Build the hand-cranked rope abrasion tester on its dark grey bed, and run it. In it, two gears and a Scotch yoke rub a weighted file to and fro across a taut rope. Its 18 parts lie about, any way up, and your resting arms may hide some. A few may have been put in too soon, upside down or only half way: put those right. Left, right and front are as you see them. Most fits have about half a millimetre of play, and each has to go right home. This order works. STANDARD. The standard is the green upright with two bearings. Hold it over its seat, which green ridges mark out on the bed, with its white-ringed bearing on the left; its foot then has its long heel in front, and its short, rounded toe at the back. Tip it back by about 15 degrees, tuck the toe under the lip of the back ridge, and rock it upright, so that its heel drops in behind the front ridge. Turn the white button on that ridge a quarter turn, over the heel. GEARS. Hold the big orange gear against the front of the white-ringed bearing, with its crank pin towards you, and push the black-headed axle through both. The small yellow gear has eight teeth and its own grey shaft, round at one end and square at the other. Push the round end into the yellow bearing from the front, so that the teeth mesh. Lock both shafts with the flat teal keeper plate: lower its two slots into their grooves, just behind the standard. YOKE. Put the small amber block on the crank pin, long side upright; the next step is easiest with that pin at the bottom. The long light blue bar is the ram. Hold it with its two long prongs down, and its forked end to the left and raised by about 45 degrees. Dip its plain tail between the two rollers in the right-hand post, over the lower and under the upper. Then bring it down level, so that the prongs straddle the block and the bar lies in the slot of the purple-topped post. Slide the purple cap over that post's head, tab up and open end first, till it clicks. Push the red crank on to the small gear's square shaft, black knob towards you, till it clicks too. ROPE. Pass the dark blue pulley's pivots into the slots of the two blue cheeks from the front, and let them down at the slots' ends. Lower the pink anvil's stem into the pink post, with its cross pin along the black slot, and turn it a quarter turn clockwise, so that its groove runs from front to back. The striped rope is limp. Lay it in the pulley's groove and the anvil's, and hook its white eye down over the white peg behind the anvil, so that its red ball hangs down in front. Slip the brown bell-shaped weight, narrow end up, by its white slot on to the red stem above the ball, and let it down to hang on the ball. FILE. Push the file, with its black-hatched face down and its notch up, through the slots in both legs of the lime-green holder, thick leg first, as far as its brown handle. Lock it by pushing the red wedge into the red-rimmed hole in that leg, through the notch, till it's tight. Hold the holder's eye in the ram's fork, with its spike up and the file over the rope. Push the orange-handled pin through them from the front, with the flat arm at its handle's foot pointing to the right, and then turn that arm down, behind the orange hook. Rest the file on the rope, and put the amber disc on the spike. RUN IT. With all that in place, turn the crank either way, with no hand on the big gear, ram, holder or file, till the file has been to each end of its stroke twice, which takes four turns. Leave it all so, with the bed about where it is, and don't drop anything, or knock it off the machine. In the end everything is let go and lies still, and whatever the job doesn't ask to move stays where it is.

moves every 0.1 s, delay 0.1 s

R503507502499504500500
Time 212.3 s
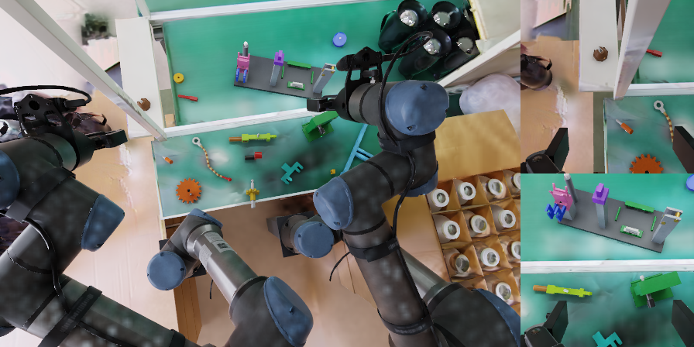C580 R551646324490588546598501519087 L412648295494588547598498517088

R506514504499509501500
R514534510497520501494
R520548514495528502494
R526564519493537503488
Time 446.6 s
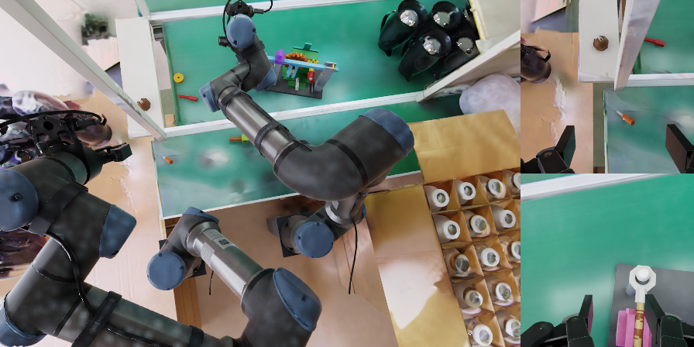C580 R486707402489585552599505512047 L413656289494588546598497518078

R429522460509458509505
R430522459509458510505
R434523459510458510508
R436523458510459510500
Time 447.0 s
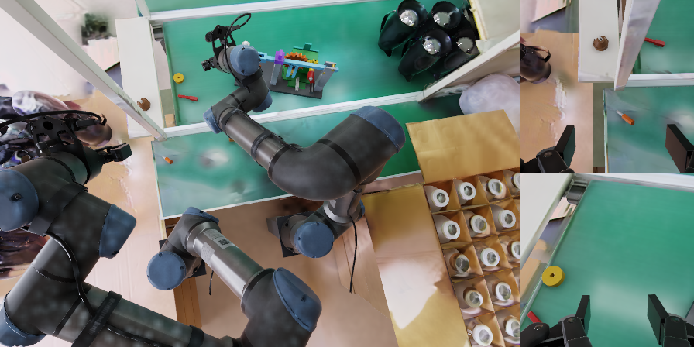C580 R461713387452575546578512561052 L413656289494588546598497518078

R439523459511461511510
R440523458511461511507
R442523458511462511513
R441522458511461511507
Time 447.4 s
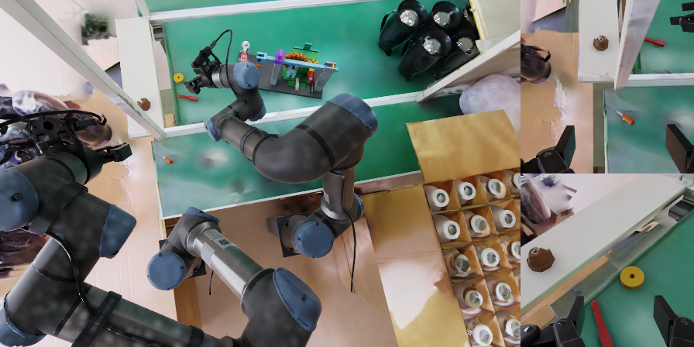C580 R439721372424561524537509592062 L413656289494588546598497518078

R443522462510465510511
R446522466509469509505
R454522479505482505505
R461522489502491503500
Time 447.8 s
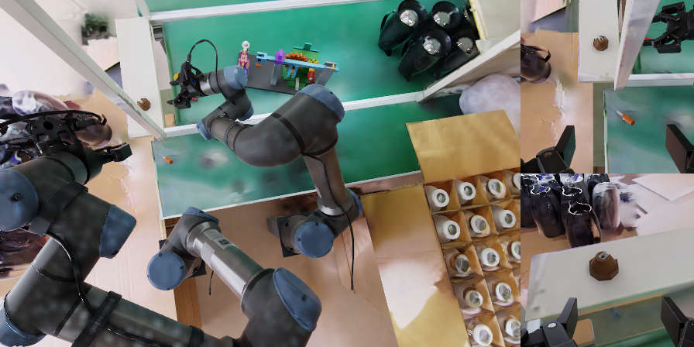C580 R422727361414551501502502600073 L413656289494588546598497518078

R467521497
R469520498
R476516499
R482513499
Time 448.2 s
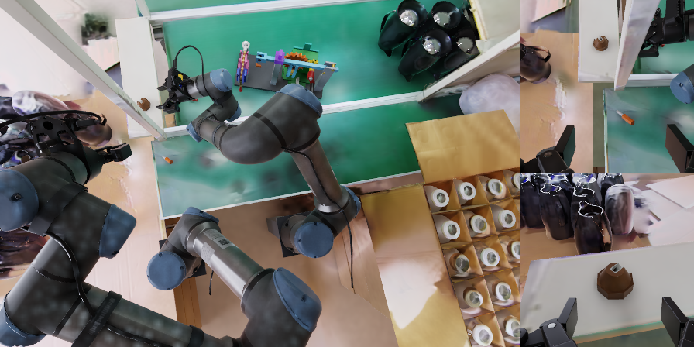C580 R408734359413549497497501600073 L413656289494588546598497518078

R491508499
R496505499
R500503499
R500503499
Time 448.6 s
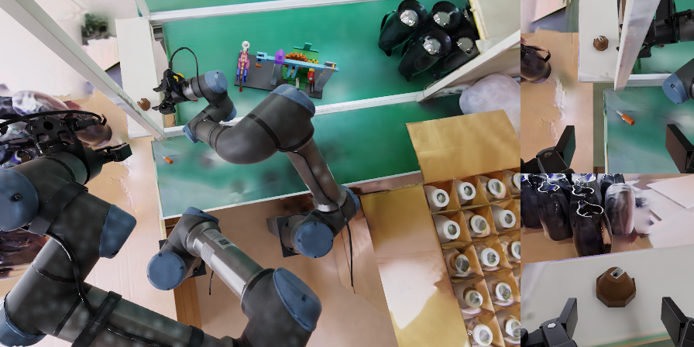C580 R406736359413549497497501600073 L413656289494588546598497518078

R500502500
hold
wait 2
R494504500
R488508499
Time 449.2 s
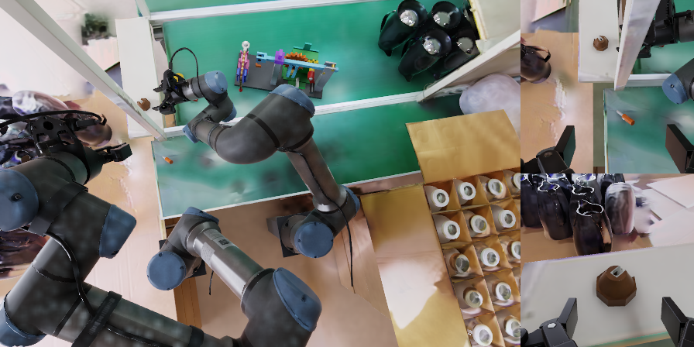C580 R406736359413549497497501600073 L413656289494588546598497518078

R475514499
R468518499501499500500
R468517500
R475515499
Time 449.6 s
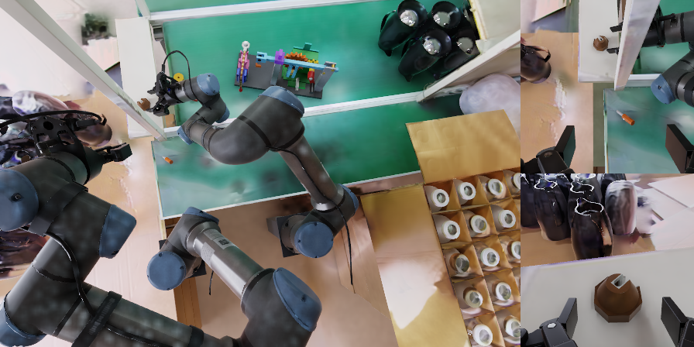C580 R396742359413550497496500600073 L413656289494588546598497518078

R485509499
R490506499
R496502500
R497501500
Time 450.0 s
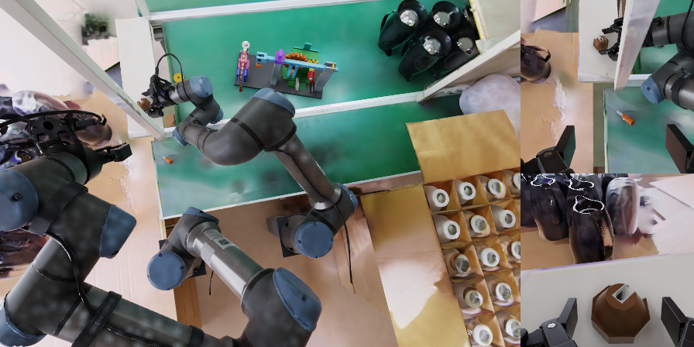C580 R391745358413550497496500600073 L413656289494588546598497518078

R499500500500500500460
R499500500500500500460
R500500500500500500460
R500500500500500500460
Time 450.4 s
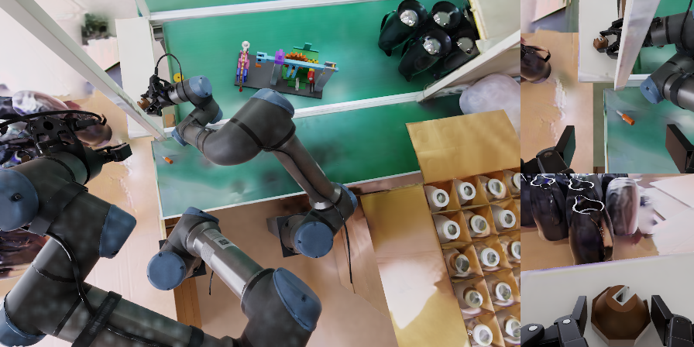C580 R391745358413550497496500600050 L413656289494588546598497518078

R500500500500500500460
R500500500500500500460
R500500500500500500460
hold
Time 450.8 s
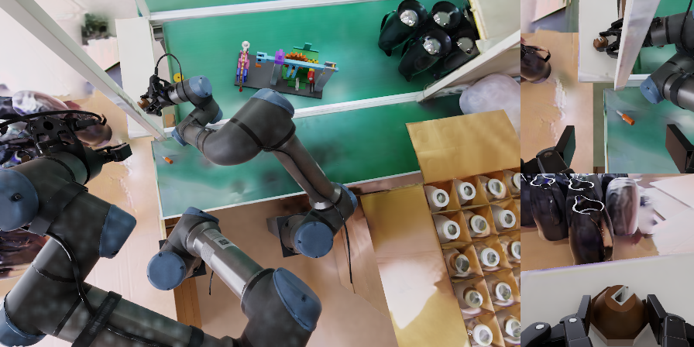C580 R391745358413550497496500600050 L413656289494588546598497518078

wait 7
R501492501
R502483501
R511470502
R518463503
R534466505
R543472506
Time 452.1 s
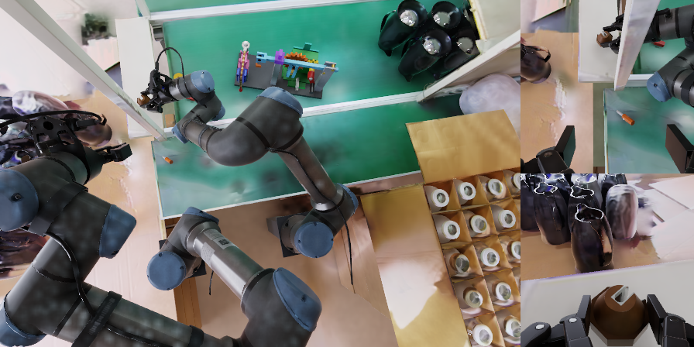C580 R397734359413550497496500600050 L413656289494588546598497518078

R553479507500504500490
R553480508500507500490
R550488509500518500490
R547494510500527501490
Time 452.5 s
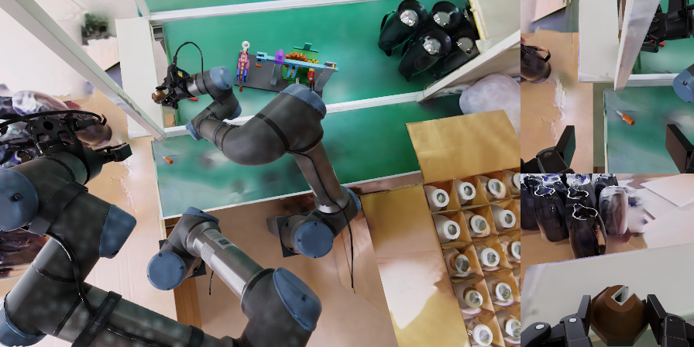C580 R416729362414550504505501600050 L413656289494588546598497518078

R549501510500539501490
R554502511501544500490
R558502512501547500490
R559502512500547500490
